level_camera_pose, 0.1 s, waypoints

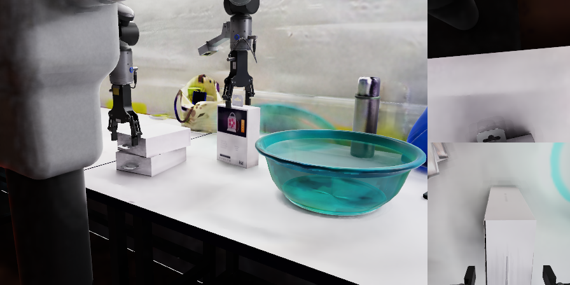R 68 159 1081, 0 100 0, 73 0 68, 70. L -227 237 976, 0 100 1, -76 -1 65, 70. Camera 333, 0 25 97, 100 0 0
R517540520500600500573500568070 L443559494500600501424499565070

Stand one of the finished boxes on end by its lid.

R517541520500600501573499568070 L443561494500600500423500564070
